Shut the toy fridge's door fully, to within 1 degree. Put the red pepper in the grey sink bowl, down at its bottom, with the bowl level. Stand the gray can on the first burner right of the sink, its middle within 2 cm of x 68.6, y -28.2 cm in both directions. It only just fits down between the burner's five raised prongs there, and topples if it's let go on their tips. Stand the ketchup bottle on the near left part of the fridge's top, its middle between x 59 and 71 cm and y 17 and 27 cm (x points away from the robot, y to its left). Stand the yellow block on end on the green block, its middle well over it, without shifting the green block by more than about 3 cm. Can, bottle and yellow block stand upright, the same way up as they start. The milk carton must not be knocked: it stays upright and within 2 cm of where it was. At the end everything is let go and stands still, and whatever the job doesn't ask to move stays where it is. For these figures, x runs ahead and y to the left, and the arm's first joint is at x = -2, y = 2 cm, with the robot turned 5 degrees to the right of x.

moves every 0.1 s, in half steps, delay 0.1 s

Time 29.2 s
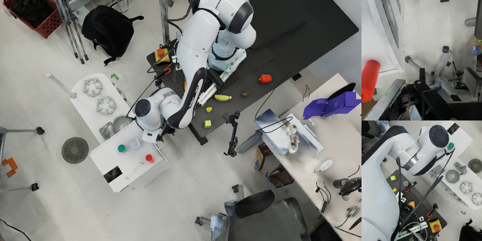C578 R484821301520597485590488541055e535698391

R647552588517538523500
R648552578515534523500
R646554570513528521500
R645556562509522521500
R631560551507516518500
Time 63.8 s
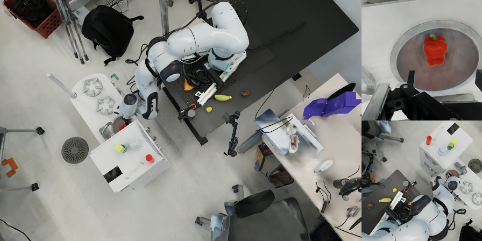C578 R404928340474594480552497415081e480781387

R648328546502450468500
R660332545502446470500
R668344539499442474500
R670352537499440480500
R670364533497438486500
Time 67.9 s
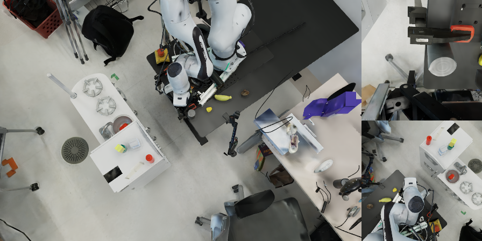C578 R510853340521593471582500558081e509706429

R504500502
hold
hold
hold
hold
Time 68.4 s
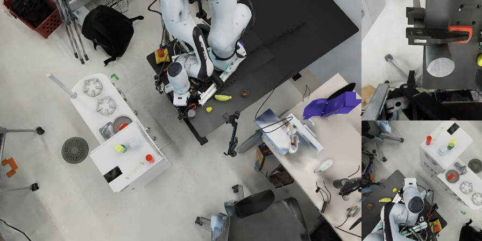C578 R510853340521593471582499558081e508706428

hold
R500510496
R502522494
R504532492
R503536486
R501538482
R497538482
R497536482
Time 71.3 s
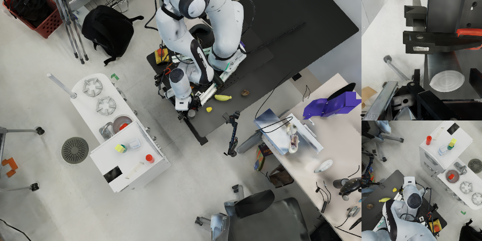C578 R512863337521593471582499558064e502710413

R500500502500498502460
R498500504502498502460
R498500506502498500460
R498500506502500500460
R498500506502500500460
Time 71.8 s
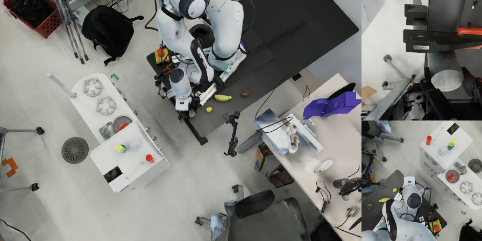C578 R512863337521593471581500558043e502710413

R498500506
R498500506
R498500506
R498500506
R500490504
R502480502
R504472500
R504466500
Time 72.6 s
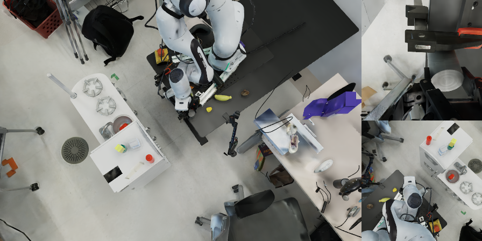C578 R512862337521593471581500558043e503710415

R506464500
R506460500
R498454498502508500490
R490446495502512500490
R458440494502526498490e534486570
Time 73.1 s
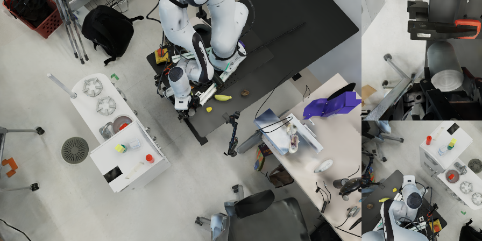C578 R511855337521593472581499558043e507707423

R430434492502536498490e534490574
R384446496502554498490
R348458496500566498490
R326480499500572496490
R316496502502574496490
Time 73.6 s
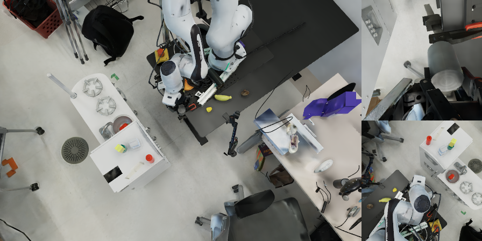C578 R495847339515594469594497534043e512705432

R313516508502576496490
R315526508502576498490
R317534508502574500490
R319538508500572500490
R323546510500572500490
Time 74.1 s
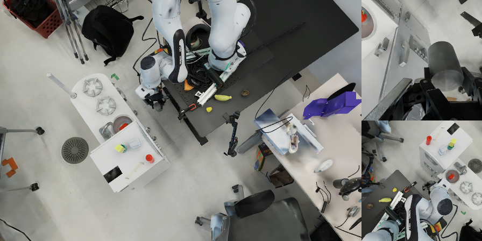C578 R462851346502595469599494488043e506708428

R325556513498572498490
R331568515496570498490
R335580517496568498490
R339594519496566498490
R341604523496566498490
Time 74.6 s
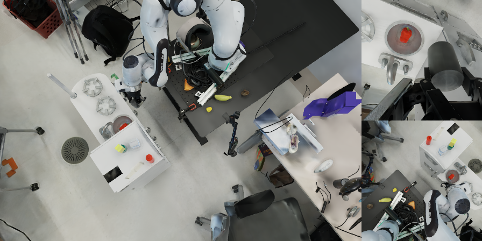C578 R429858354487596474585497447043e497715419

R342612526496564498490
R344618528498562498490
R346628532498560500490
R348634534500558502490
R352646534500556502490
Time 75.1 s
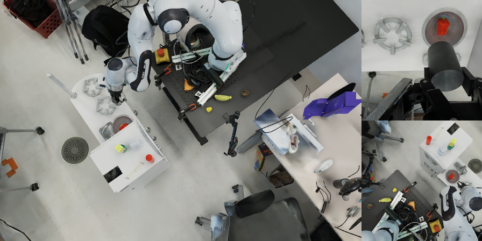C578 R400869362477595480558497419043e486730411

R356654536502554502490
R364668535502552502490
R372680537504548502490
R396688528504542502490
R417692522504536502490
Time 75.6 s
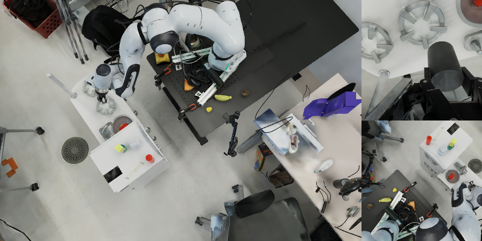C578 R373887370468594488528498404043e477754403

R449678511504528502490
R472662502504522502490
R492638498506514500490
R502616496506508498490
R510598499506504498490
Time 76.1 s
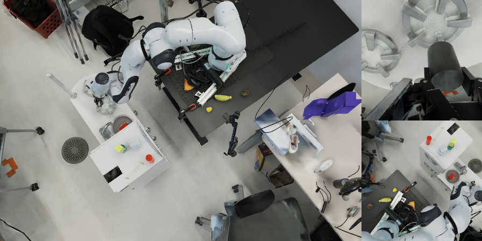C578 R363908373464593493513498401043e475781399

R514586501
R520578505504500496490
R524572505504500494490
R528566506504500494490
R530562506504500494490
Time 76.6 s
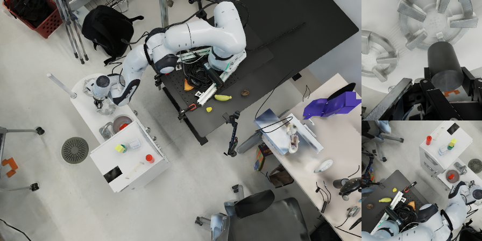C578 R361914372462592494512498401043e477791399

R532558506504500492490
R534558506504500492490
R534556506504500492490
R536556506504500492490
R530550504504500494490
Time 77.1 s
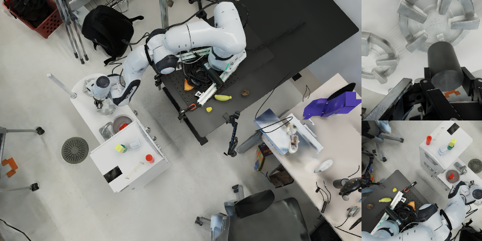C578 R361916372463593494512498401043e478793399

R520534501
R508514500
hold
R494492500
R496492502
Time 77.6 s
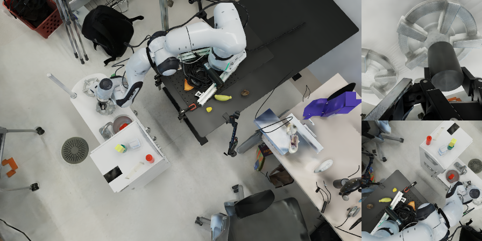C578 R365922372465593495512499401043e479797399

R500496502
R504500502
R504500502
R504500502
R504500502
R504500502
R504500502
R504500502
R504500502
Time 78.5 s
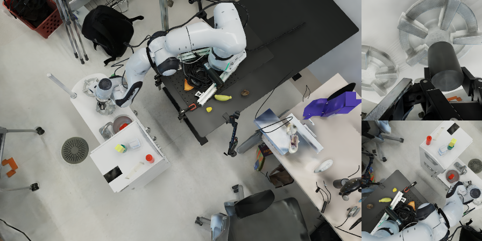C578 R364921372465593496512500401043e479797399

hold
hold
hold
R500496500
R500496500
hold
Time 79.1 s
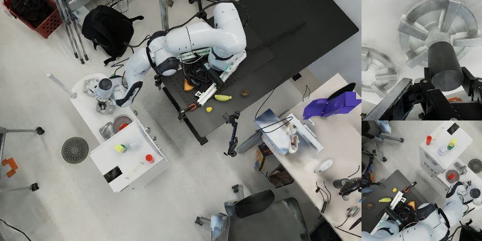C578 R365922372465594496512500401043e479797398

hold
hold
hold
hold
hold
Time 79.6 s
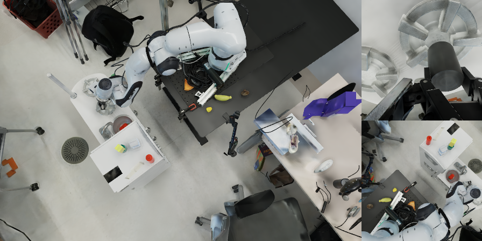C578 R365921373465594496512500401043e479796398

R500506502
R504512504
R504512504
R502510502
R498508500
R496504498
R496504498
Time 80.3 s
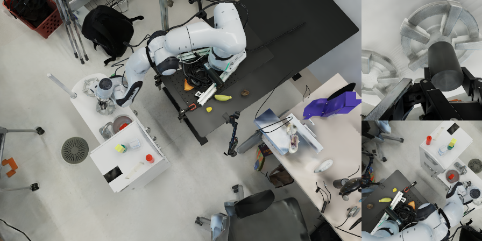C578 R366922373466594496512500401043e479796399

R496504498
R496504498
R496504498
R496504498
R496504498
R496504498
R496502500
R494500498
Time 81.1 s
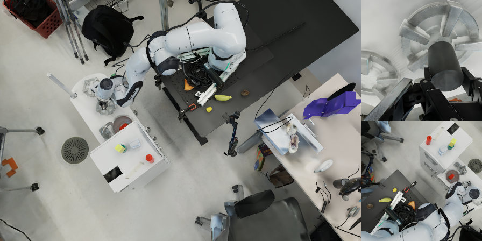C578 R366923373465594496512500401043e479797399

R494500500
R496500498
hold
hold
hold
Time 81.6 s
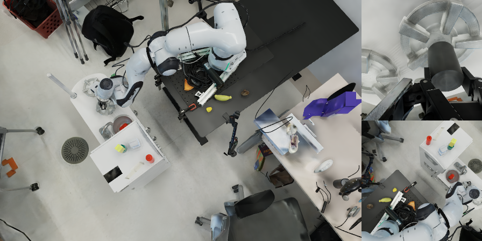C578 R365923373465593496512500401043e479798399

hold
R504502500
R506504500
R508506500
R508508502
R510510503
R510510503500500498490
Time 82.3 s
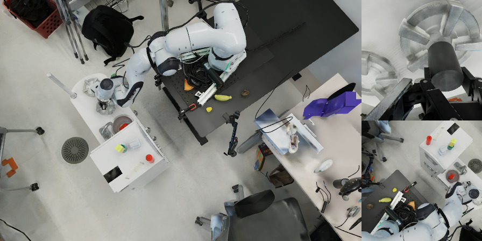C578 R366924373465594496512500401043e479799399

R506512502
R504514500
R502518500
R500520500
R500522500
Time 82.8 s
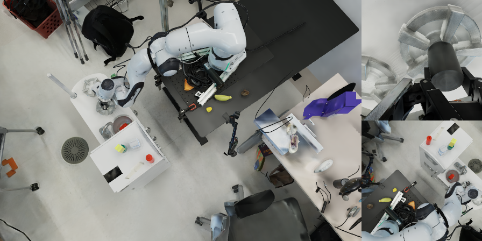C578 R367926373465594495512500401043e480801399

R498522502
R498516502
R498510500
R504510500
R500500500500500500490
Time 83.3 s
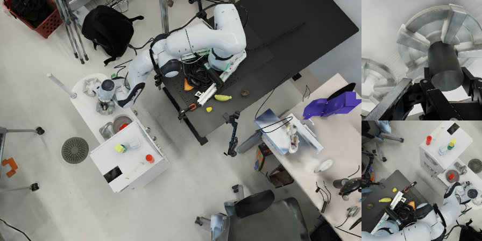C578 R366928373465593495512500401043e482805400

hold
hold
hold
R500500500500500500524
R500500500500500500524
R500500500500500500524
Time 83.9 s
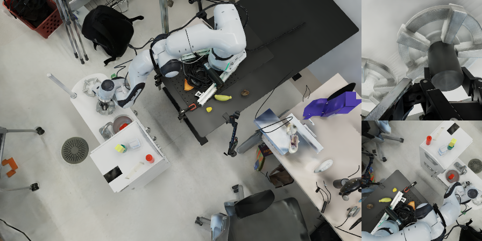C578 R366928373465593496512500401046e482805400

R500500500500500500518
R500500500500500500509
hold
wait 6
R504484500
R508468500
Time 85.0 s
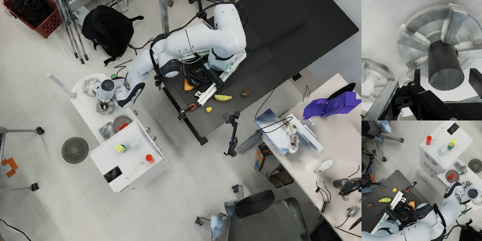C578 R366928373465593495512500401068e481804399

R516444503
R526420507
R535398514502500494500
R547384521504502492500
R553388525504502492500
